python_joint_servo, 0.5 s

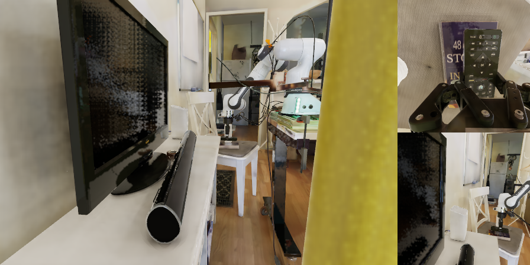R joints -88 77 32 -95 -54 146 -21, 346 -418 -70, 2 19 -98, 7 98 19, 55. Camera 403 1216 319, 10 -97 -21, -99 -10 0
arm.servo_j([-1.531, 1.339, 0.558, -1.651, -0.939, 2.553, -0.370])
arm.gripper.move(0.055)

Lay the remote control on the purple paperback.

arm.servo_j([-1.493, 1.409, 0.548, -1.549, -0.934, 2.501, -0.423])
arm.gripper.move(0.015)
